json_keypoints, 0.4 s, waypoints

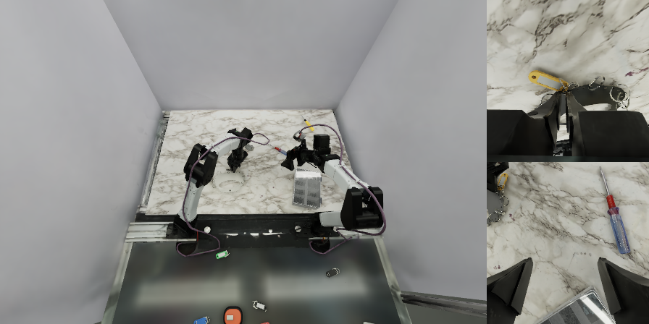R 322 -187 120, 51 64 -57, 67 -71 -20, 84. L 318 92 21, -1 0 -100, -58 -82 1, 5. Camera -169 50 952, 50 -1 -87, -1 -100 0
{"right": {"points": [260.9, -264.1, 188.5, 287.1, -149.7, 130.7, 357.4, -223.8, 109.9]}, "left": {"points": [319.4, 91.9, 141.2, 311.2, 81.6, 21.3, 325.4, 101.7, 21.1]}}

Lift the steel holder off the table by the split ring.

{"right": {"points": [261.0, -264.1, 188.6, 287.2, -149.7, 130.8, 357.5, -223.7, 110.0]}, "left": {"points": [319.4, 91.9, 141.2, 312.6, 83.5, 21.3, 324.1, 99.9, 21.2]}}
